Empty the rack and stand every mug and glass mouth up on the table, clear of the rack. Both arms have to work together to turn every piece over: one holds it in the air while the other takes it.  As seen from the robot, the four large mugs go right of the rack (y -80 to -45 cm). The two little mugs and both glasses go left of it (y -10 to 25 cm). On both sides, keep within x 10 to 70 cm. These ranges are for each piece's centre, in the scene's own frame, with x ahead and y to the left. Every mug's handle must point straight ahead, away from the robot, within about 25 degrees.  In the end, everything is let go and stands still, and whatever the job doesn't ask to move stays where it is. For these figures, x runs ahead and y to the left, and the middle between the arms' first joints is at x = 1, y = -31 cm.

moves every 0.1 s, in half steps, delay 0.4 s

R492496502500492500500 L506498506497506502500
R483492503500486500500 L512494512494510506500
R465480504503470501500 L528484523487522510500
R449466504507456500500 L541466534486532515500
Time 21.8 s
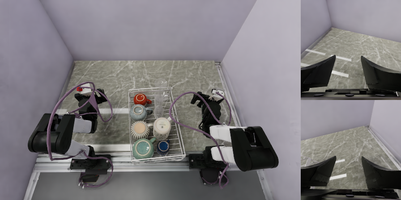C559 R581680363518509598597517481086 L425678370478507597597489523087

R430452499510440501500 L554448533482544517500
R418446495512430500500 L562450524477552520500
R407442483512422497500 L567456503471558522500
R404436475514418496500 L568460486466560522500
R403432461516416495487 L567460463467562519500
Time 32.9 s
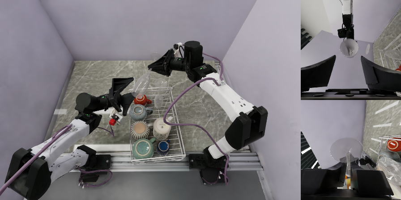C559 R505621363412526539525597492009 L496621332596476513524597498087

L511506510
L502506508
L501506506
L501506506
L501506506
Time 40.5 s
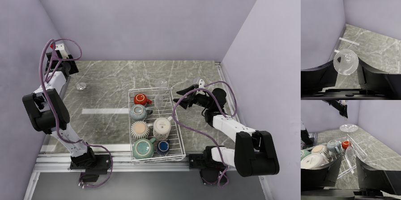C559 R539662348410500543543503590047 L386667403470552580594501534052

R432480547507506505500 L498516504
R435466554512508505500 L498512504
R442460555514508504500 L499514503
R454460548512510505500 L498518501
R462464543512508505500 L500520500
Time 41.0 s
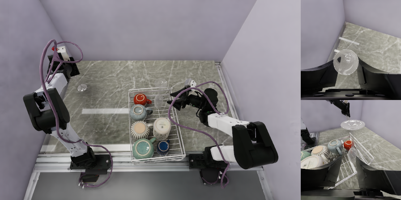C559 R529667348408502539539508592047 L386671402471552580594500534052

R472468535509508504500 L500524500
R475468533509506504500 L501526497
R484466528509506504500 L501528497
R490466522509504504500 L501528495
R497468518509504504500 L501528495493500500490
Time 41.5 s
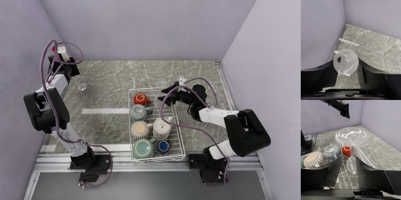C559 R518666354409502541541506591047 L386670403470550582594500534052

R496470516509502504500 L503528494492500498490
R496470516509502504500 L503528494492500498490
R495468515509500504500 L502528492492500498490
R496472514509500504500 L502528492492500498490
R498480508506500503500 L502528492492500498490
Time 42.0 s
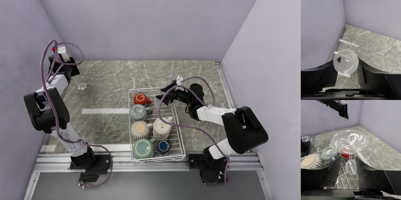C559 R517666356409501542542506590047 L385670404470548582594500534052

R501492502 L502528492492500498490
L502526492492500498490
L502526492492500498490
L504526491492500498490
L504526491491500496490
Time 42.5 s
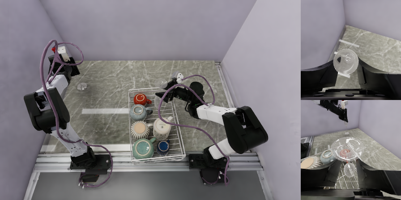C559 R517662357409498542542503591047 L385670404470548583594500534052

L503526489489500497490
L505526488489500497490
L505524488489500497490
L505524488489498497490
R500502500499500498460 L505524488489498497535
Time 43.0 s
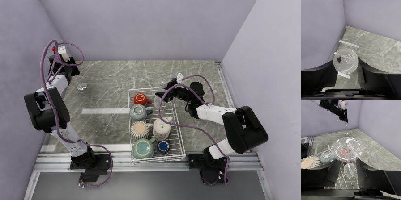C559 R517662357409498542542503591047 L385670404470547583594500534052

R500502500499500498460 L505524488489500497535
R500502500499500498467 L505524488489500497533
R500502500499500498492 L501492497
R500502500499500498493 L495454512512498505500
R500502500499500498493 L494444517517500506500
L494444517517500506500
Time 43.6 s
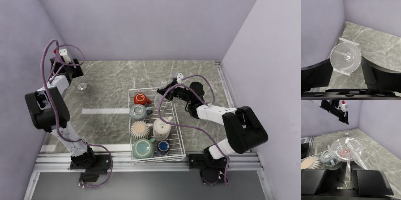C559 R517662357409498542542503591009 L386680401471556577594500534086

R500492500 L500436504517500506500
R502484499 L505430488516500507500
R501466497 L516420456514500504500
R501448497 L529428423508500502500
R501418497 L556436417508514502500
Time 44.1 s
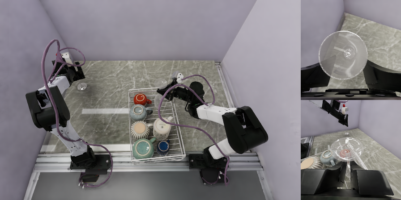C559 R517662358409498542542503591009 L387680401472557577594500534086

R500390500506500503493 L577444422510526506500
R498380497493500508493 L601454455516546512500
R494386494479500512493 L620466483521562516500
R492418491460500514493 L633468506528574521500
R490446492445500516493 L634464512535578524500
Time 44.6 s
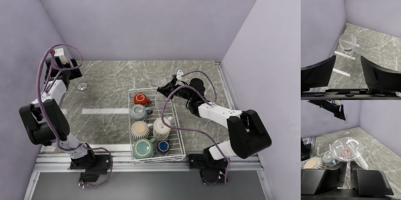C559 R516653358410501543543506590009 L393659388472544585595501531086

R488464491436502517493 L634454503542578529500
R488470491435502519493 L634442496549578532500
R485472495435502519493 L636436483552576534500
R483476498435504519493 L635436474555576535500
R480482502433504520493 L633440462556574537500
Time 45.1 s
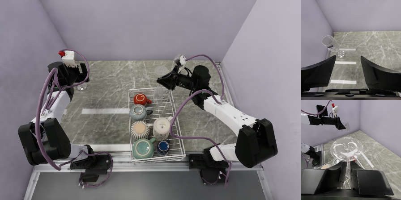C559 R515640357410504543542526587009 L413653386500530595600508497086

R480486502433504520493 L630446452556572537500
R479488503433506520493 L627452440557570538500
R478484506434506522493 L625456432559568537500
R478482506436508521493 L620464420561566536500
R476480507436508521493 L615470412561564536500
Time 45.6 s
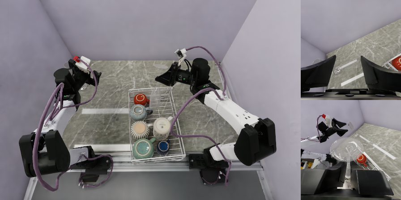C559 R513635357410512542540561569009 L437642380538504592587533463086

R477482509436508521493 L610478403562562538500
R476482510436508521493 L604480397563560537500
R477484511436508521493 L598488390565558536500
R477484511436510521493 L591498387566556533500
R477484511441510518493 L586506385564554530500
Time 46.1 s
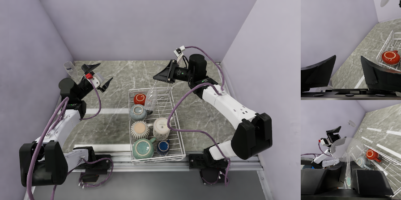C559 R510633359411519541536586537009 L458634365571486569560564452086

R478484510446508518493 L581510385563550528500
R480484509454508516493 L576510405553542523500
R482486508458506515493 L572510425542534517500
R482488506469504514493 L561514462525520511500
R484486505477504511493 L551524491507510508500
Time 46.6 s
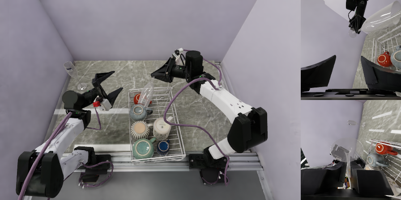C559 R508632362412526539529596501009 L475630343592480533531590469086

R485484502486502508493 L528528509497502506500
R487482501492500507493 L515528521489496504500
R487482501499498505493 L504526527488492503500
R489484502501498506493 L503524526488494503500
R489486502501498506493 L502522527486494504500
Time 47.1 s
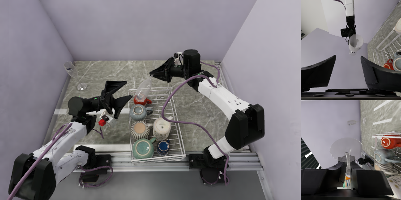C559 R507632364412530538524595479009 L487628330598481511521597488086

R491488501503498505493 L503524526485494502500
R493486500505498504493 L503520521487496501500
R496486500505498504493 L501514513491496501500
R498486501505498504493 L501506506
R498492501
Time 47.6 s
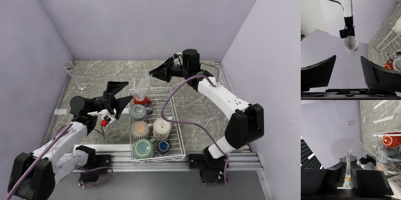C559 R506632364412530537523594476009 L487629332597482513520597487086

L501498497
L501496495
L501496495
R501502497 L500496496
L500496496
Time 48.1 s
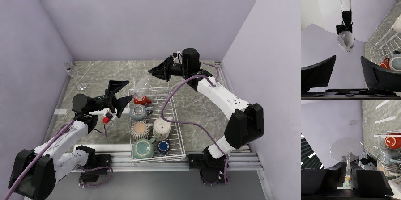C559 R505630364412527538521596479009 L487632335597483516520596482086

L500496496
L500496496
hold
hold
hold
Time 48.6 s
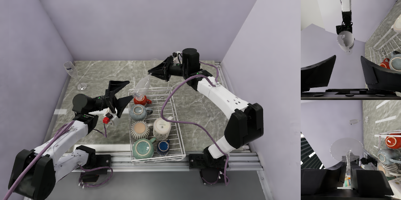C559 R505630364411527537521596479009 L487631334597483516520596482086

hold
L506502510498492501500
L510502522497484502500
L536490518498486501500
L555476514501490502500
L561480513499494503500
L558492520497496502500
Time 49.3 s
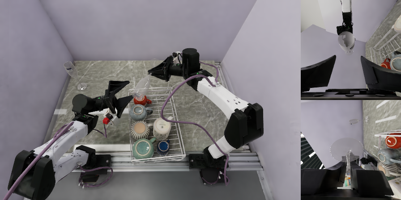C559 R505630364411527537521596479009 L488631334597483516520597483086

L545508525493494504500
L535512521493496504500
L521506516495496503500
L509500511
L503502512
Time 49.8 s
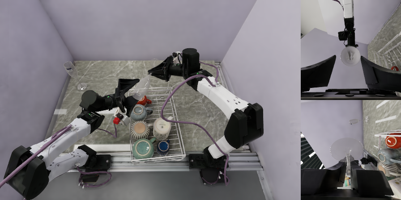C559 R505630364411527537521596479009 L500627334597482515520597485086

L502506511
L502506508
L502504508
L501504506498498501460
L500502504498500501460
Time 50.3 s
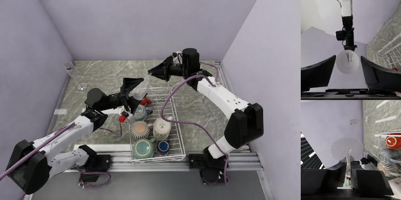C559 R505630364411527537521596479009 L502627335597483516520597484086

L501500502500500500460
L500498500500500500460
L500498500500500500460
L500498500500500500460
hold
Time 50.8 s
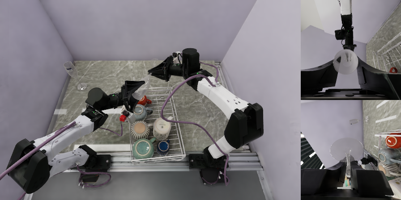C559 R505630364411527537520596479009 L502628336597484517519597484052

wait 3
R502502499502500499540
R501502497502500499540
R499502498502500499538
R499502498500500500507 L499490498
L498486497507500496490
L498486497507500496490
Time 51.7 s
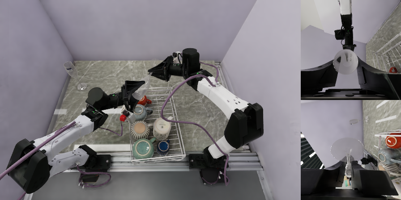C559 R505630364411527537520596479045 L502629336597485517518597482052

L498486497507500496490
L499488498507500496490
R510498494 L479492496505500497490
R520496491 L461500493
R544490481 L433504509490492499490
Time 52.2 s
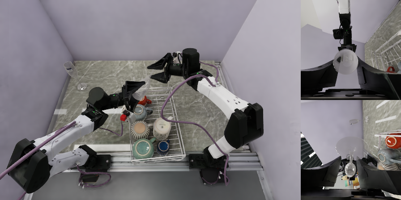C559 R505630364411527537521596479051 L502629336597486517518597481052

R563482470 L410508525478486499490
R592474455503498498500 L407506554460476495490
R604470444509496495500 L413512576443468494490
R589490439519488489500 L419516591429464490490
R569512439527480482500 L414508599427458487490
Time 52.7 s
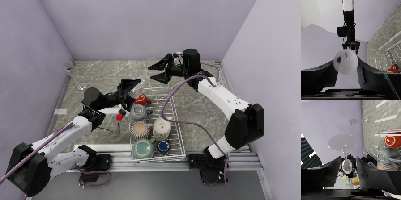C559 R509630363411528537521595478051 L494625339596482523522596485052

R536538451533474476500 L402514601424450482490
R517554462538472473500 L395526598422446478490
R503558473541470471500 L386534587423444475490
R496558481546470471500 L381534579424442473490
R488558491548470472500 L376534565427440471490
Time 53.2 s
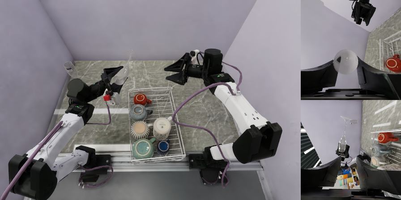C559 R525625356412527538526596494051 L477619355585485550535588467052

R480560498548468472500 L373534556430440467490
R473562502548466472495 L370538543435438464490
R474560506551468472495 L367542534436436461490
R472554512554468473490 L367546522439436459490
R470550515557468474494 L367546510444434459490
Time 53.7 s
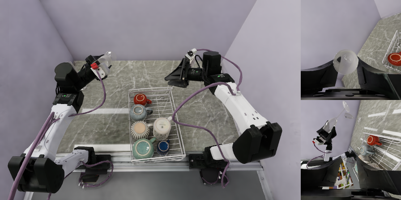C559 R524636352411532531541586529051 L453617372556499583564563457052

R468550521557468474490 L367548499448432459490
R466552522557468474494 L368550492451432457490
R465554523557468474495 L367556483454430457490
R465554523557468474500 L368560475458430455490
R462554522556468477500 L371570469461428458490
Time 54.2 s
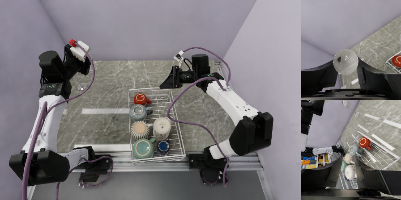C559 R519647353410537523543569559040 L429620378524515596588539472052

R462556522556466477500 L373576465466428457490
R459558521556466477500 L378594465470428460490
R457556525557464478500 L379608467473430462490
R458556522553466480500 L397634474479440468490
R460554523551468484500 L414660480482450473490
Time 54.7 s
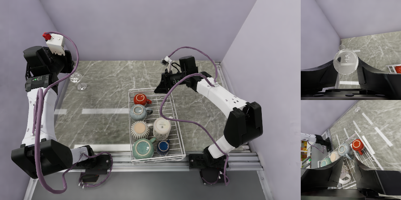C559 R512660355411543515533538586036 L400629376483536592598514513052

R471554522541476487500 L448666486488468479490
R477552520534482491500 L469646495495480487490
R487546517523490496500 L485596502504490495490
R493548511512496497500 L488556507509494499490
R498540504505498497500 L489522509512496500490
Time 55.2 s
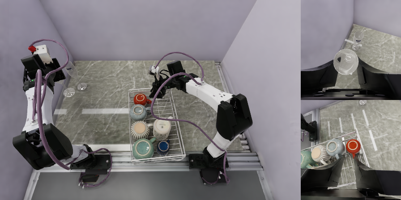C559 R505672357413549509516511598036 L383656372462553576590503543052

R497530502 L492510507509496499490
R498518501 L496510500505498497490
R497516499 L498514497
R499518498 L500520493
R499518498 L499522491
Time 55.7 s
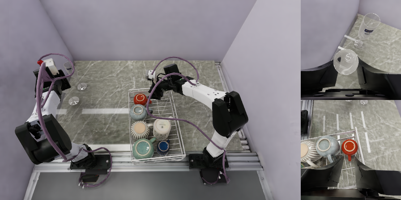C559 R504676359413549510513503599036 L381664373460552576589503545052

R500518496 L500520493
R500516496 L500512496
R501508497 L502504499
hold
hold
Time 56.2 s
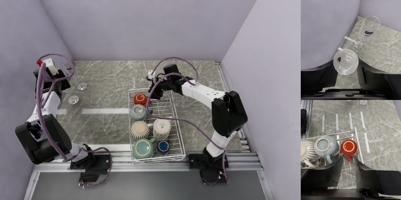C559 R504678359414549510513502599036 L380666373459551575588502547052

hold
R500508500 L503510501
R500516500 L503518501
R498538501501498502500 L503524501
R500558500499496503500 L501524502
R498568501 L500516504
R499564503 L500510504
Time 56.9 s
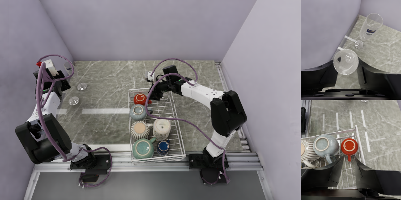C559 R504679359414550510513502599036 L381667372460552575588501547052

R496546505503496505500 L500508504
R495532507506496506500 L501510502
R495520507506496506500 L501514502
R498516504504498507500 L503518501
R498508501503498505500 L502520499
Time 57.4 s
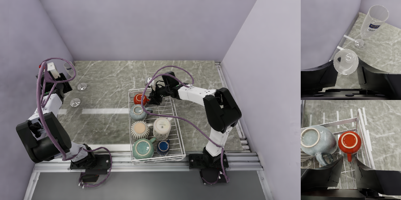C559 R505693358415552508512505599036 L381671372460552576588501547052

L503524498
R498496501 L504524495
R498496501 L506524494495500499490
R499496498 L505524493492500498490
L507524492492500498490
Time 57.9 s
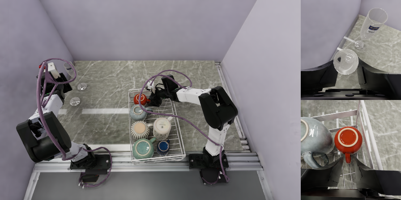C559 R504697359414551509512502599036 L380670373459549577588501547052

L507524492491500496490
L507524492491500496490
L507524492491500496490
L507524492491500496490
L507524492491500496490
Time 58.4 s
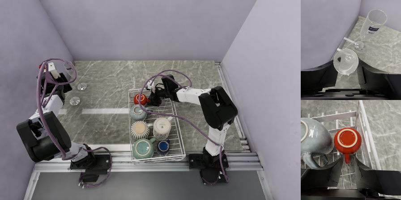C559 R504697359414550509512502599036 L380670373459548577588501547052

L507524492491500496490
L505522493492500498490
R501500502500500500465 L504522491491500496535
R501500502500500500465 L504522491491500496535
R501500502500500500479 L504522491491500496533
